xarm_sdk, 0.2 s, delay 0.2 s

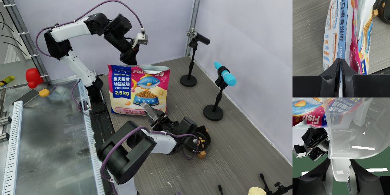R 204 -32 206, -23 96 -13, -89 -26 -37, 26. L 218 198 289, 65 -24 -72, -36 -93 -1, 0. Camera 8 -529 843, 24 65 -72, 94 -34 0
right.set_servo_cartesian([203.6, -31.7, 206.4, -109.4, 66.7, -4.6])
right.set_gripper_position(254)
left.set_servo_cartesian([218.3, 198.2, 288.8, -179.3, -43.6, -21.8])
left.set_gripper_position(0)

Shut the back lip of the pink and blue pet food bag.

right.set_servo_cartesian([187.5, -30.6, 209.4, -109.6, 60.0, -4.9])
right.set_gripper_position(0)
left.set_servo_cartesian([225.0, 215.8, 303.1, -180.2, -44.6, -23.1])
left.set_gripper_position(150)
